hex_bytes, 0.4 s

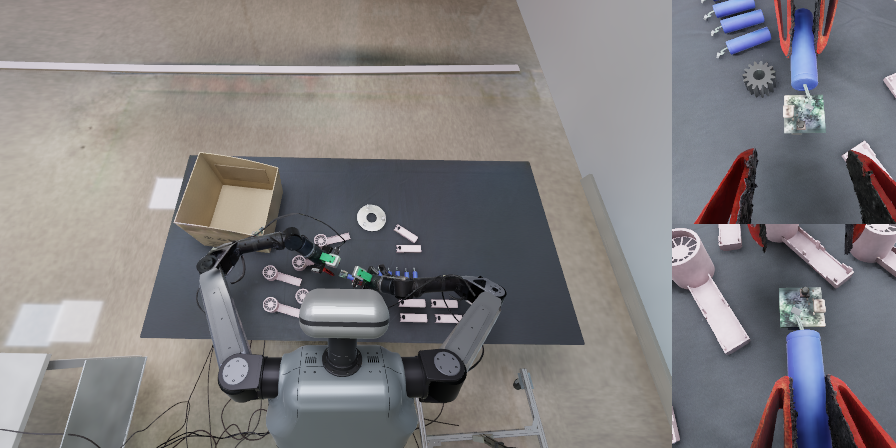R 99 1130 239, -64 71 29, 42 0 91, 19. L 11 1114 282, 65 71 -28, -41 1 -91, 46. Camera 1246, 1 92 39, 100 -2 0

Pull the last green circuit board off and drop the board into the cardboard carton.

800800800800800800FFF82980F8F0800800800855
